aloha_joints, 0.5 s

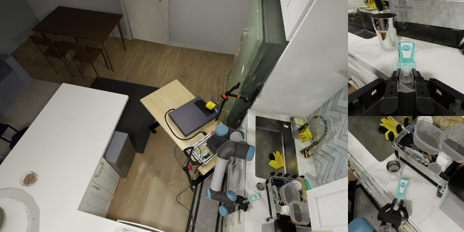R joints -233 -46 89 -84 -43 -148, 565 -222 27, 27 85 -44, 95 -31 -1, 21. Camera 380 -864 1732, -43 34 -84, 61 79 0
[-4.063, -0.802, 1.560, -1.464, -0.744, -2.574, 0.24]

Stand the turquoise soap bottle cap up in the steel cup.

[-4.061, -0.852, 1.516, -1.371, -0.743, -2.573, 0.00]
